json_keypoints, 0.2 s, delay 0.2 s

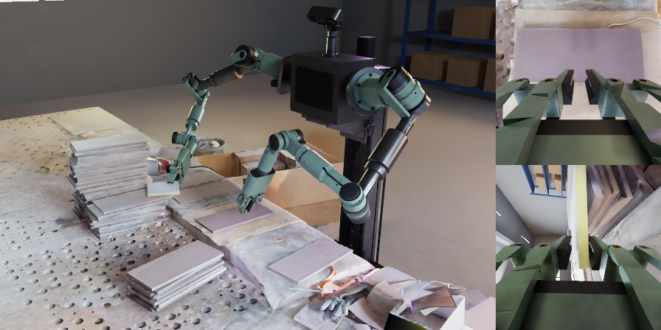R 485 -301 119, 69 69 -24, -15 -19 -97, 23. L 363 38 111, 3 -49 -87, -100 -4 -1, 16. Camera 1331 1474 908, -53 -78 -34, -83 56 0
{"right": {"points": [402.8, -383.3, 147.7, 488.6, -296.9, 140.3, 482.1, -305.0, 98.3]}, "left": {"points": [359.5, 96.1, 215.7, 344.4, 36.8, 110.9, 380.7, 38.3, 111.2]}}

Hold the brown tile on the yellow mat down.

{"right": {"points": [400.0, -385.6, 156.0, 484.1, -300.8, 140.9, 482.4, -304.9, 121.4]}, "left": {"points": [360.3, 90.5, 207.5, 345.8, 31.3, 102.6, 381.1, 32.6, 102.9]}}
